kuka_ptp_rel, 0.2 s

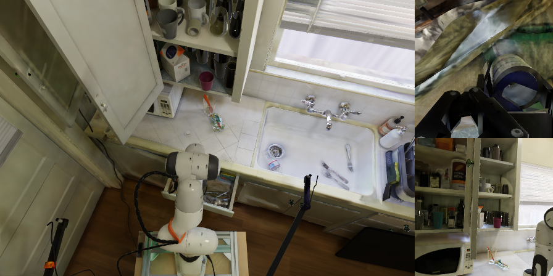R joints -6 35 1 -147 -7 183 42, 397 -19 -144, -1 2 -100, 66 75 1, 61. Camera -132 -81 1507, 46 0 -89, -1 -100 0

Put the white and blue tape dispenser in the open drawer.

PTP_REL {A1 -0.15, A2 -0.04, A3 0.00, A4 -0.06, A5 -0.62, A6 0.03, A7 0.48}
GRIP(20.9)
